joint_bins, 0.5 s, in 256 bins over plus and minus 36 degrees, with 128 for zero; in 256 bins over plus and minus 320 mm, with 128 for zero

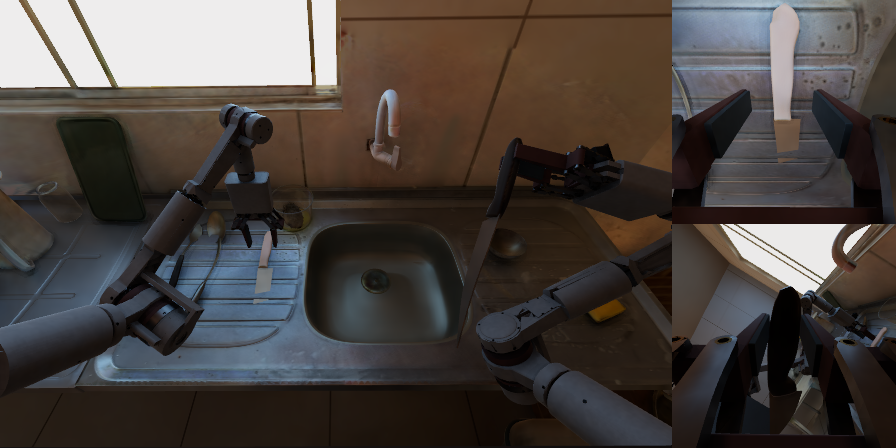R joints 144 -106 -28 -103 74 135 15, 486 -250 388, 25 95 18, 51 3 -86, 28. L joints -134 -100 122 -78 -20 122 -40, 628 188 55, -7 0 -100, 0 -100 0, 55. Torso joints 626. Base. Head 0 46. Camera 113 0 648, 70 1 -72, 0 -100 -1

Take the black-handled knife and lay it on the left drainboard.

128 127 131 127 131 131 129 0 128 128 128 126 126 127 128 184 128 128 128 128 128 128
